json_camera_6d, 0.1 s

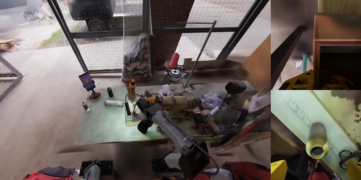R 69 241 721, -8 58 81, 62 -61 50, 70. L -143 692 733, 0 64 77, 18 75 -63, 4. Camera 1196, -2 -64 -77
{"right": {"position": [0.069, 0.241, 0.721], "rotation": [-0.783, -0.539, 0.311, 0.617, -0.608, 0.500], "gripper": 0.070}, "left": {"position": [-0.143, 0.692, 0.733], "rotation": [0.983, -0.142, 0.115, 0.183, 0.754, -0.631], "gripper": 0.004}}

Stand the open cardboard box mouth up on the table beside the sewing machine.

{"right": {"position": [0.069, 0.241, 0.721], "rotation": [-0.783, -0.539, 0.311, 0.617, -0.608, 0.500], "gripper": 0.070}, "left": {"position": [-0.140, 0.679, 0.711], "rotation": [0.983, -0.149, 0.108, 0.183, 0.748, -0.638], "gripper": 0.001}}
